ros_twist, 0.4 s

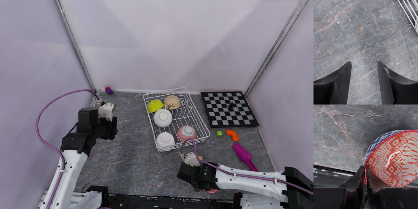R 103 -140 61, 38 -5 -92, 41 -89 22, 5. L 268 279 241, 74 -18 -65, -24 -97 -1, 41. Camera -120 47 885, 65 3 -76, 5 -100 0

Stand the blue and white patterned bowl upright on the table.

right_twist: {linear: {x: -0.001, y: -0.006, z: -0.005}, angular: {x: -0.02, y: 0.00, z: 0.01}}
right_gripper: {position: 0.000}
left_twist: {linear: {x: 0.000, y: 0.000, z: -0.001}, angular: {x: -0.01, y: 0.00, z: 0.00}}
left_gripper: {position: 0.040}
